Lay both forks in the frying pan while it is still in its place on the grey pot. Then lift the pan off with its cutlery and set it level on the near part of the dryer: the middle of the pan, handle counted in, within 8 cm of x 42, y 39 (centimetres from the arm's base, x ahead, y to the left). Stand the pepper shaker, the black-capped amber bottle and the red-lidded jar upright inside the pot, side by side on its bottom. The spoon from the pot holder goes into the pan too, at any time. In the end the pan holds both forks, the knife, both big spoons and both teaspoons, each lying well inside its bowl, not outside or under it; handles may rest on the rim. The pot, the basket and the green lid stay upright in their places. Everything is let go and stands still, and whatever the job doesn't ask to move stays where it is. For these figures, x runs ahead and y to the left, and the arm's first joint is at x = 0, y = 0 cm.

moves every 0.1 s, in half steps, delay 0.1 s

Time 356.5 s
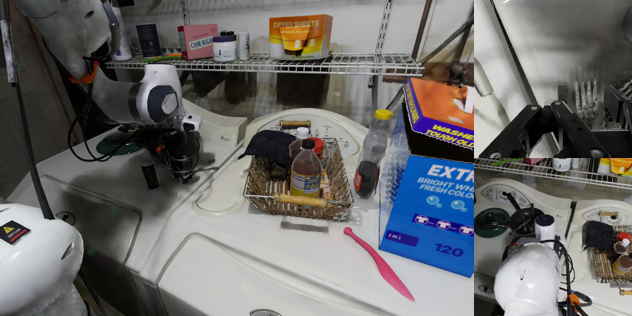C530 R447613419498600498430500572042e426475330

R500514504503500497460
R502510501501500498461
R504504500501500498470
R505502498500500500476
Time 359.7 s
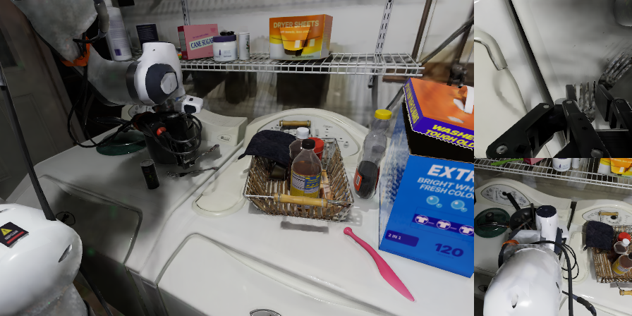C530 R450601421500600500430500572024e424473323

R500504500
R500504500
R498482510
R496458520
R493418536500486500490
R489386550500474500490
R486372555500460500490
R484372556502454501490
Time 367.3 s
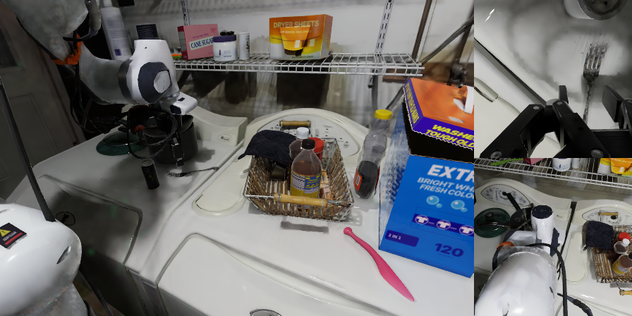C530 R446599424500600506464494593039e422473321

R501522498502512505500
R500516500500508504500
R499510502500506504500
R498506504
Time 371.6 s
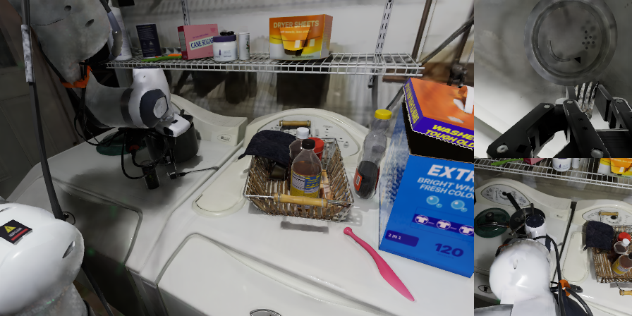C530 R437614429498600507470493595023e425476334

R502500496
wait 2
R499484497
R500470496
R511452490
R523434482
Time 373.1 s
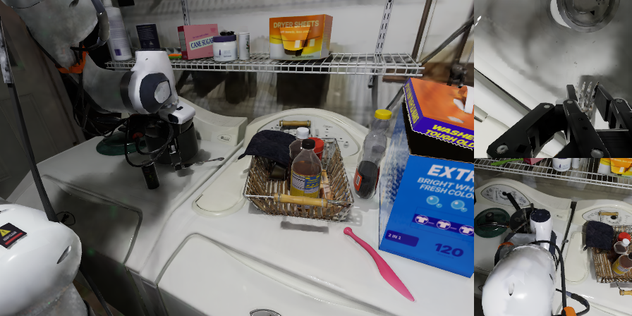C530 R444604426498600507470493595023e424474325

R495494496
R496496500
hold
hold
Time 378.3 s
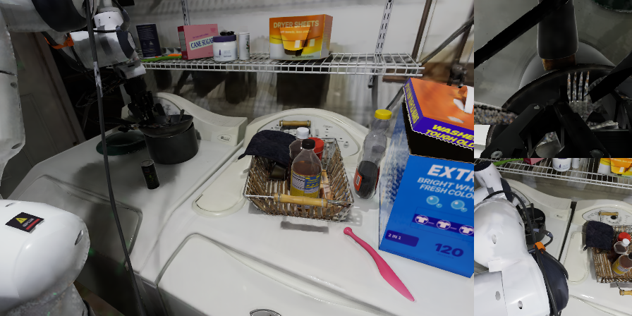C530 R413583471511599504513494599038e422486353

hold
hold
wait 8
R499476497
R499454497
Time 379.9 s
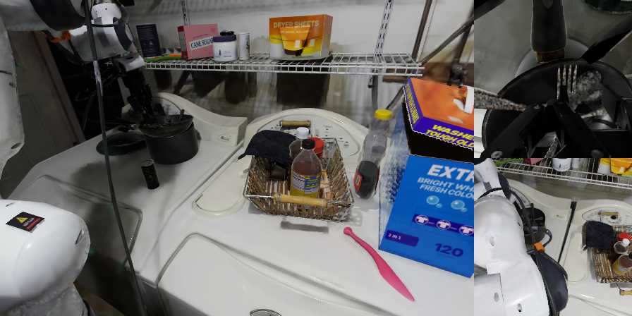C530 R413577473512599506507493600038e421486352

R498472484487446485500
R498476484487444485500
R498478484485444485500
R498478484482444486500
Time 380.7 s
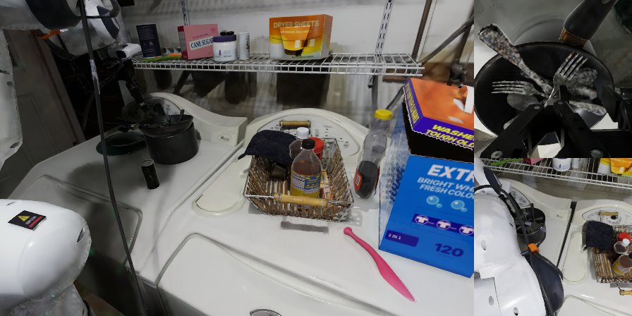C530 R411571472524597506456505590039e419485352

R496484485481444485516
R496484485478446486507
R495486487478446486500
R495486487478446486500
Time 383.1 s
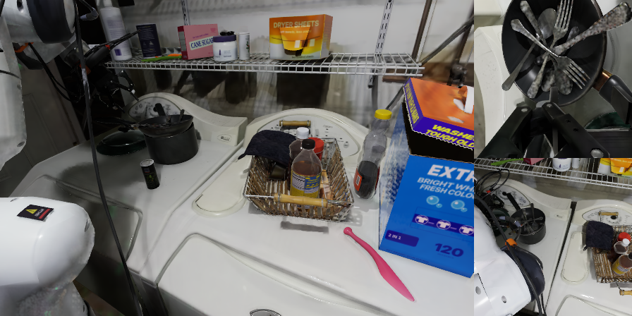C530 R402566467556583504430550448056e412489356

R491506496462454487500
R490506498462456487500
R491506496462456487500
R490506498462456487500
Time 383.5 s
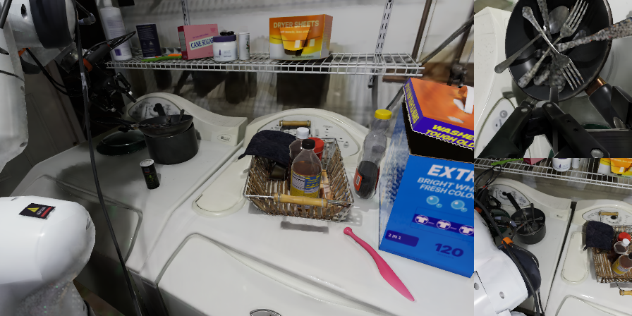C530 R401567467561579503447543427056e410491358

R490508498460456487500
R491508496460456487500
R488508497458458486500
R488508497458458486500
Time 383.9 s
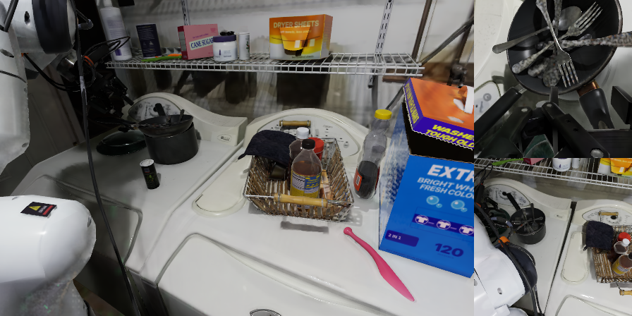C530 R399568466565576503467532411056e409493360

R488508497457460488500
R488510497457460488500
R492506499468472492500
R492506499469474491500
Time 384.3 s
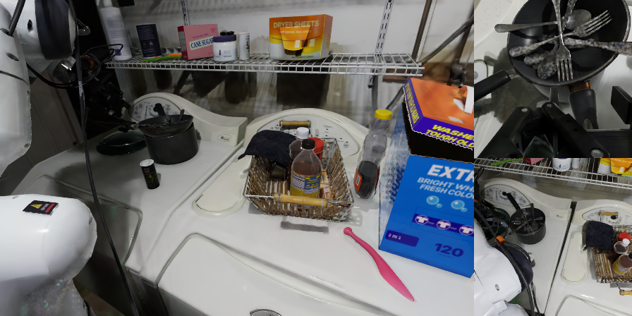C530 R397570466570572503488516402056e407495362

R490506498468472492500
R492506499471476491500
R495504498478484495500
R498500499486490496500
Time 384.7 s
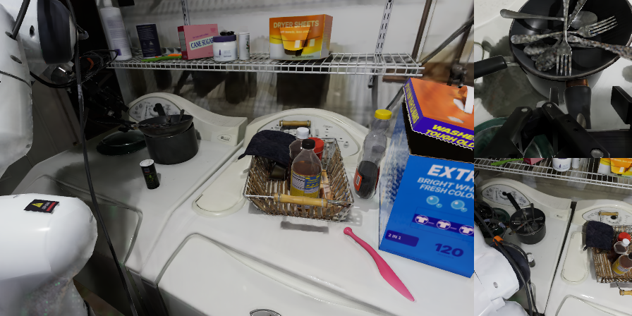C530 R395571465572569503500505400056e405497363

R500498500490494498500
R503496499492496499500
R503496499494498499500
hold
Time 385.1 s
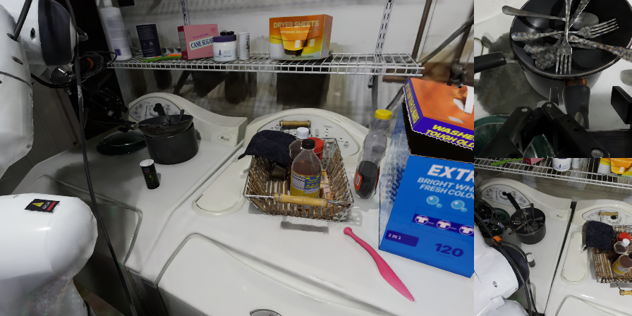C530 R395571465573569503503501400056e405497364

hold
hold
hold
hold
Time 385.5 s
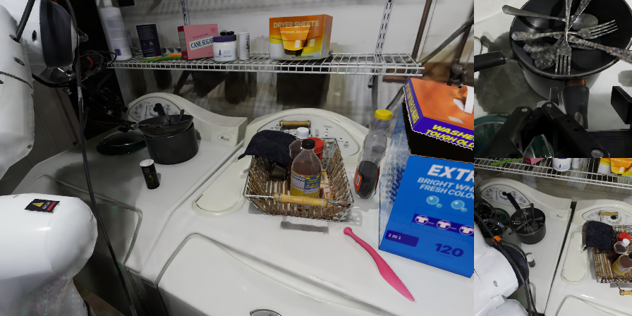C530 R395571465573568502503500400056e405498364

hold
hold
hold
hold
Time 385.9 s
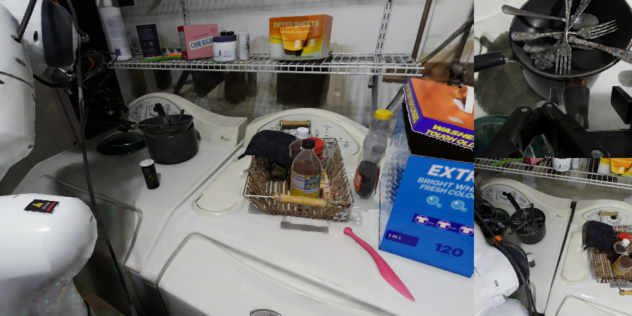C530 R395571465573569502503499400056e405498365

hold
R508520501
R518538504
R526558505
R532572506
R528568506
R523556503
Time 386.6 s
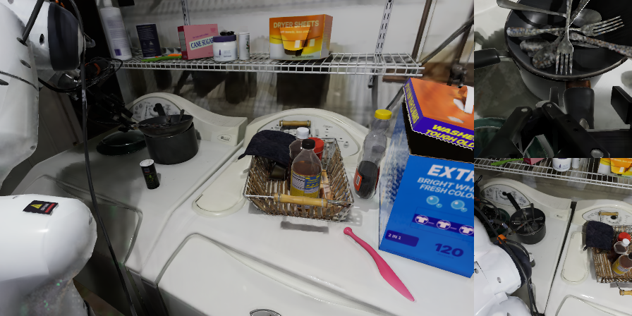C530 R399578466573569500503497400056e406499366

R516542503506498501500
R513534501506498501500
R508522501506498501500
R506516501508500501500
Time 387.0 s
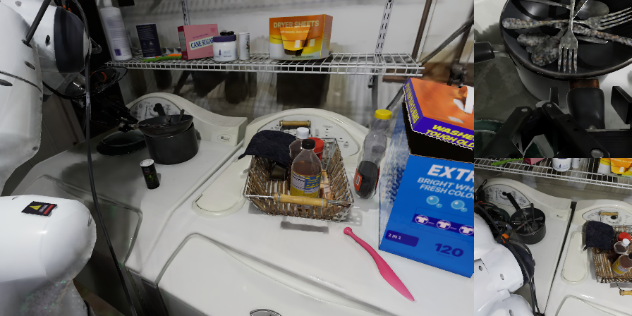C530 R401583466573569500503496400056e407501367

R504512502508500501500
R504510502508500501500
R504510502508500501460
R504510500509500500460
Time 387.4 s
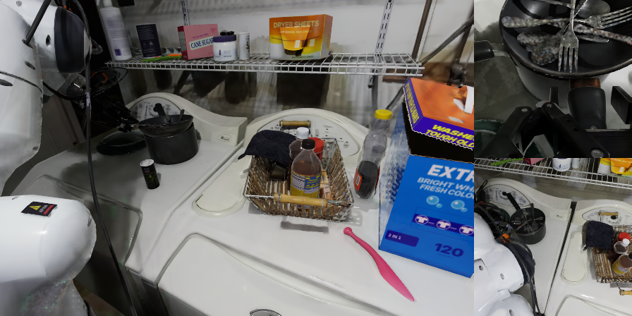C530 R401584466573569500503496400055e408501367

R505506498507500499460
R504500495504500500460
R503496499503498499462
R501496498503500499462
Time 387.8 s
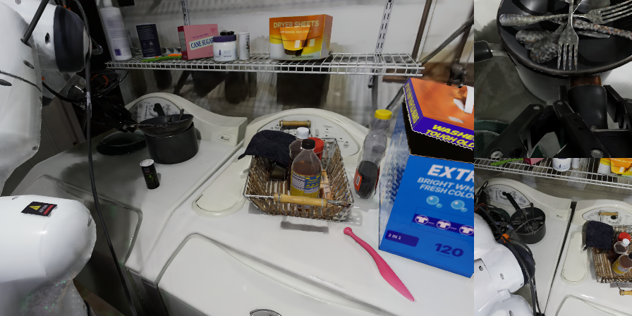C530 R401586466573569501503498400039e408500367

R501496498503500499462
R501496498
R501496498
R501496498
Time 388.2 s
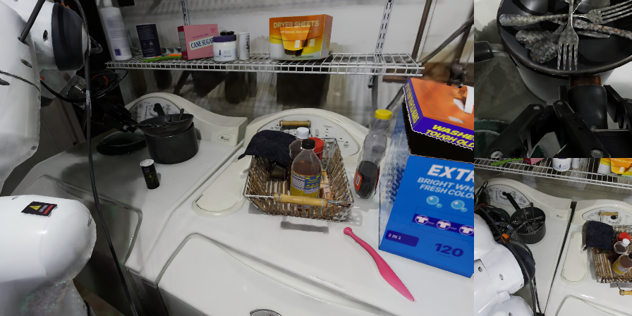C530 R402586467573569503504500400039e408499366

R501496498
R501488498
R501480498
R501472498
R501464498
R501446498
R501428498
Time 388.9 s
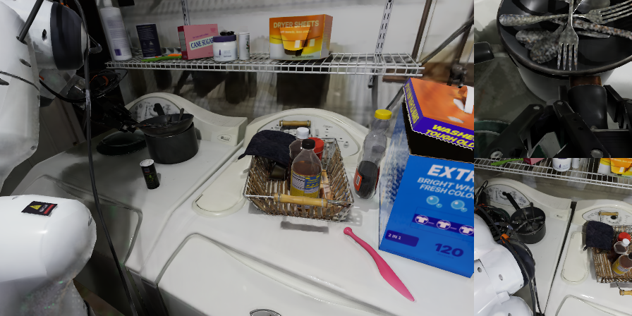C530 R402585467573569503504500400039e408499366

R501416498
R502410496
R502424496
R504440495493500497490
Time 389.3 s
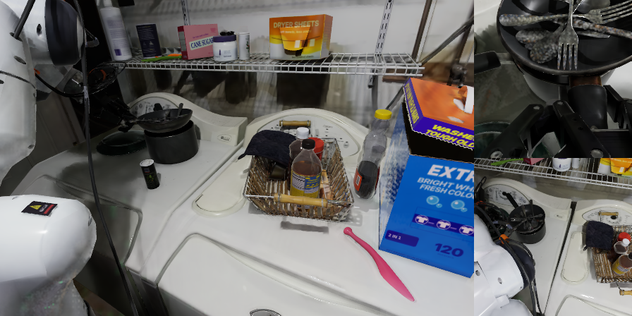C530 R401580467572570504503503400039e408497364

R505454494491500496490
R505462494491500496490
R504464495491498496490
R502464495491498496490
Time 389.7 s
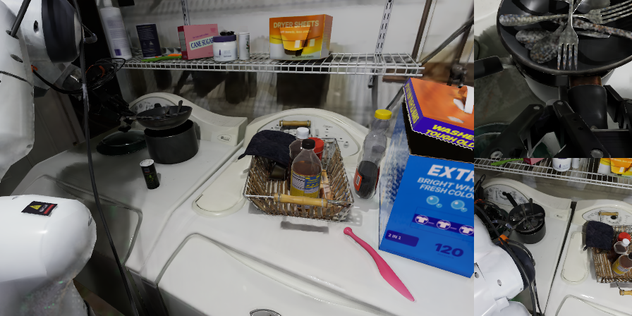C530 R401577467572570504503503400039e408496363

R502466496493500497490
R500474496495500498490
R499484497
R499496497
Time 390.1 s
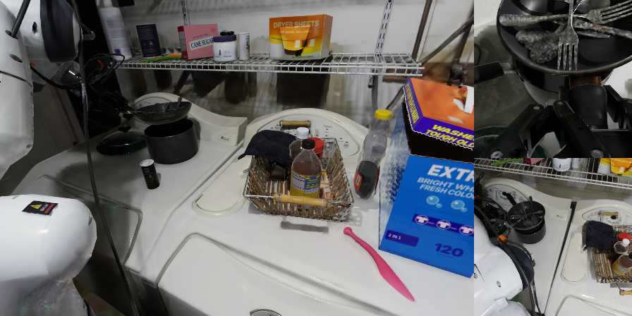C530 R402573467573569503503500400039e407496363

hold
R501506498
R500506500
R500506500
R500506500
R500506500
R502506501
R502506501
R502504501
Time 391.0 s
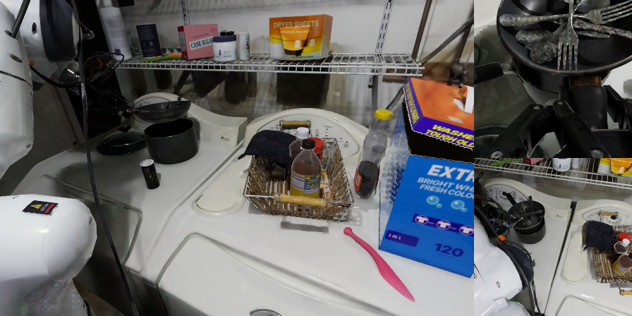C530 R401572466573569502504499400039e407496363

hold
hold
hold
hold
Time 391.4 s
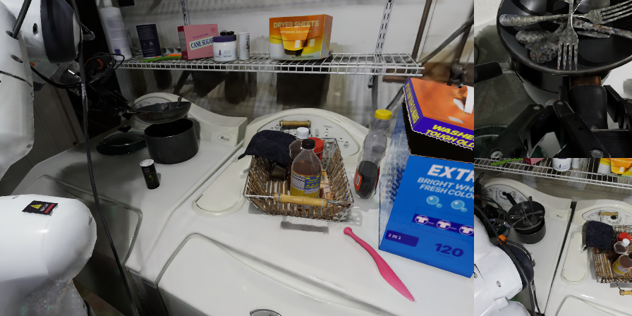C530 R402573466573569502503499400039e407496363

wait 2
R482502486
R464502468
R446502450
R434500436504502500490
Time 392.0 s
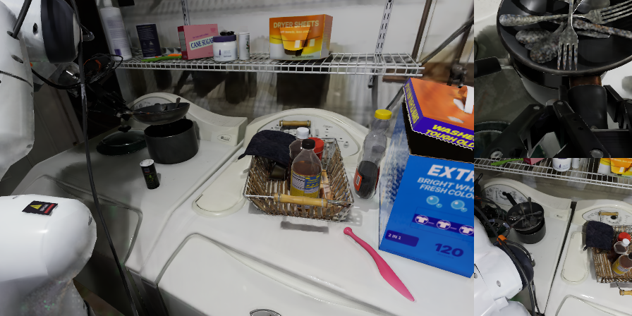C530 R399574465572569502504499400039e407496363

R430496425507502499490
R432492422508502497490
R437490420511502496490
R441492421511502496490
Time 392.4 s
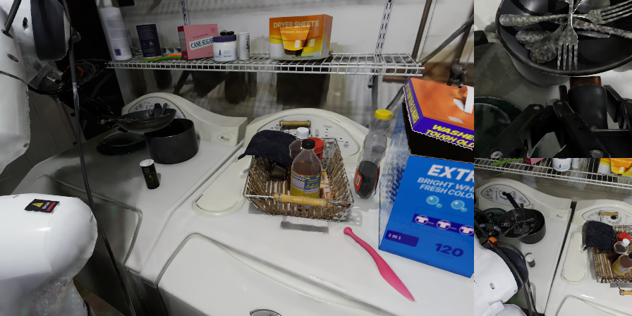C530 R387576457572570504505501400039e404494361

R443498422511504496490
R445502423510504498490
R446508425510504498490
R445512427510502498490
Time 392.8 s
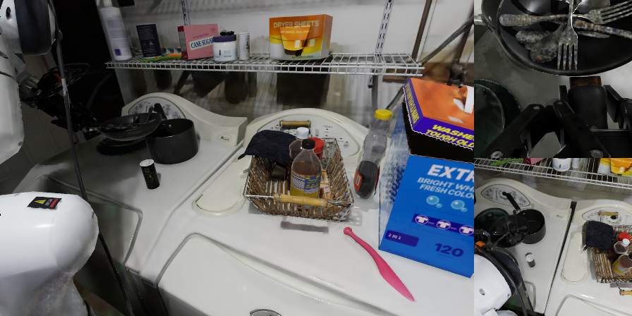C530 R377578447572569507505505400039e401492357

R447522433512502499490
R450532436512502499490
R459548449511502500490
R465562460510502502490
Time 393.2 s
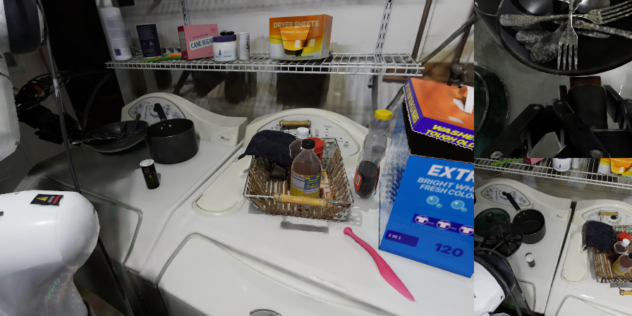C530 R368583438573567510505510401039e398491355

R476578476508502501490
R483586488505502502490
R491568500
R496562509
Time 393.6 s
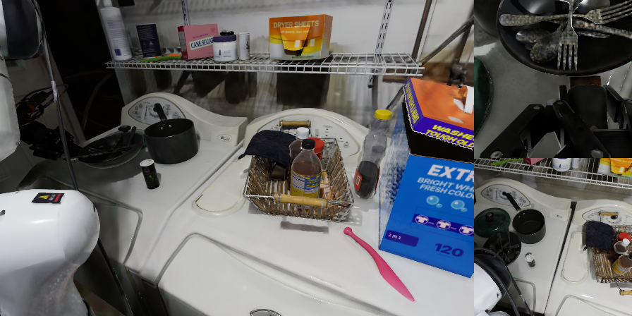C530 R364593433573568511505512401039e396493356

R497552512
R497546512507500499490
R494534508505500498490
R495530506
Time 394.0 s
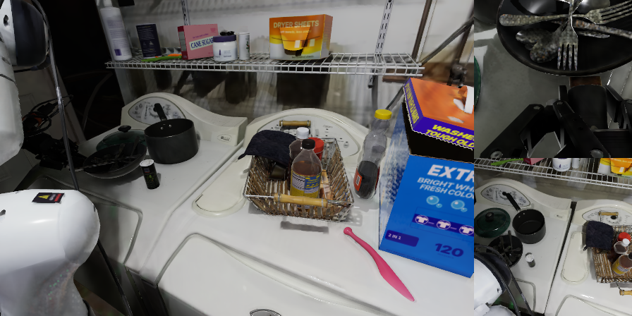C530 R365602433572568511504512401039e396496359

R495524506
R494520508
R496518509
R496518509
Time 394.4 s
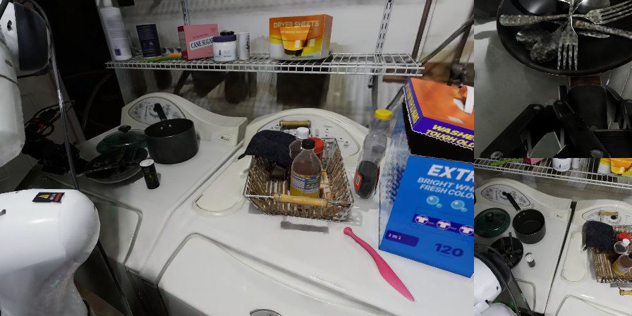C530 R364606433573568511504511401039e395498361

R496514509
R494516508
R494516508
R494514508
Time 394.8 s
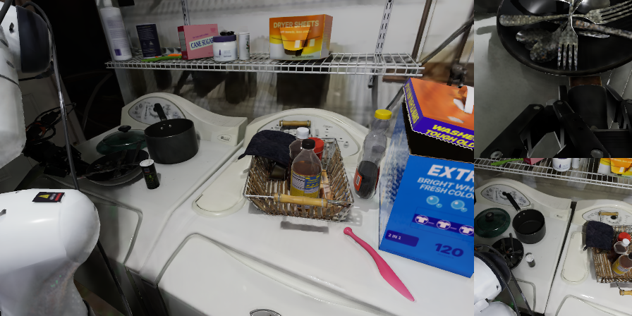C530 R365608433573568511504512401039e395499362

R494510508
R494506508
R494502508
R496500509
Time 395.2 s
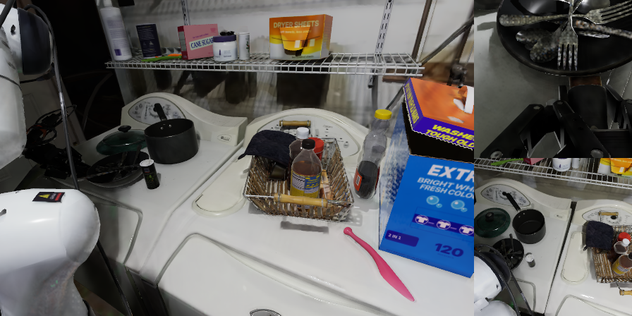C530 R364610433573568511504512401039e394499362

R495498506504500500515
R495498506504500500515
R498496505502500501515
R498500499499500502509
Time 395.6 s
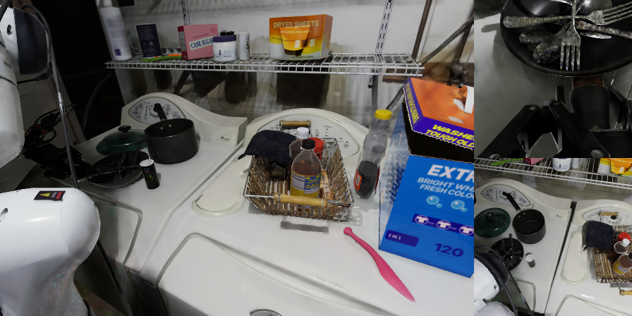C530 R364609434573567514505515401049e393499362

R501508492
R502514490
R502514490
R502514490
R502514490
